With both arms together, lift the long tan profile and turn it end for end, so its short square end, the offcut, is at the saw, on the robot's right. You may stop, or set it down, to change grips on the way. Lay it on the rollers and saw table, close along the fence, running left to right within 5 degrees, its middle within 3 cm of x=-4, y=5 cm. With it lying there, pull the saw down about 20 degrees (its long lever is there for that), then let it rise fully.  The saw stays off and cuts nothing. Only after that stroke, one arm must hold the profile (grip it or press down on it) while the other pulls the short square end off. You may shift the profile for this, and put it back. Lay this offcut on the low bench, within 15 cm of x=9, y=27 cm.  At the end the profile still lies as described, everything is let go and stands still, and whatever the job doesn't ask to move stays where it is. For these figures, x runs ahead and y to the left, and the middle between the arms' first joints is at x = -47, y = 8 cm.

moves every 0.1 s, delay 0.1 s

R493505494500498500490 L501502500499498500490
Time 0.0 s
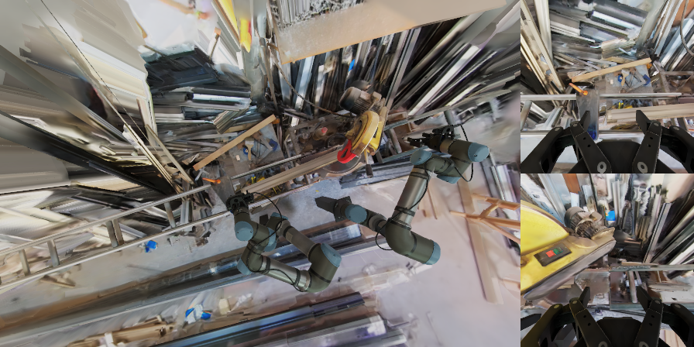C588 R719777316484588545595502530087 L471773237485587548595499531087

R485510489499495500490 L502504501499496500490
R471519477499490499491 L503508501498493499491
R464524469499488499500 L504510502497491498500
R456531459498485498500 L505513502496487498500
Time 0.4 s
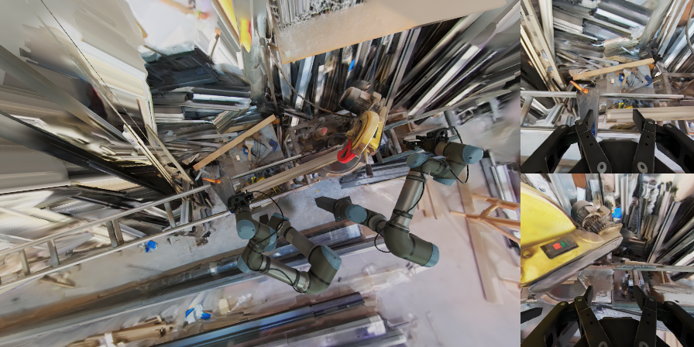C588 R712781311482589543593502537078 L472775237483588545593499536077

R453533456498484498500 L506515503495485498500
R451535452498482498500 L507518503494482497500
R452536451498483498500 L508520503494481496500
R452535451498483498500 L509521503494480496500
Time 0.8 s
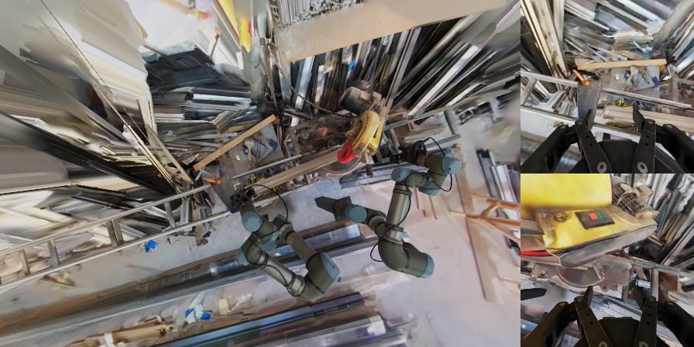C588 R693795293475590535582501557078 L474781238477591534582499557078

R452536452497483497500 L510522503495480496500
R452535452497482497500 L510522504495480495500
R451535452497482497500 L510522503495480494500
R449533454497483496500 L510523503495480494500
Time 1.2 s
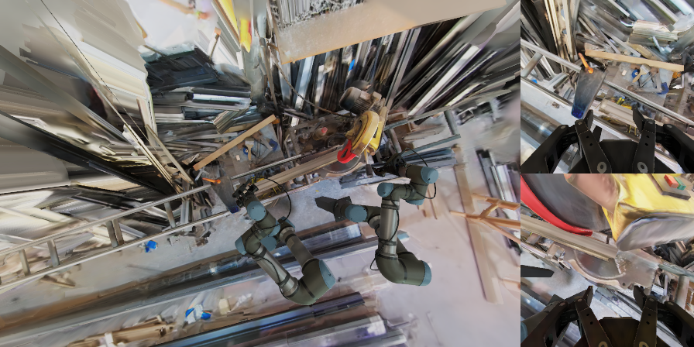C588 R678807278472592527569500572078 L477788239476594523568499573078

R447533455497483496500 L510522503495480494500
R444530459497483495500 L510523504496480494500
R442529461497483495500 L510524504496480494500
R437526467497483493500 L510523504497480494500
